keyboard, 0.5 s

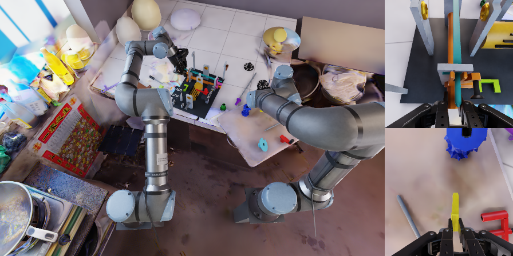R 424 1011 646, 11 99 0, -4 0 100, 13. L -64 1020 928, 44 88 -19, -42 1 -91, 18. Camera 1068, -2 89 47, 100 2 0

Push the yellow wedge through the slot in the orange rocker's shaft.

R> a36 r6 w55 i1 q14 x13 L> x18
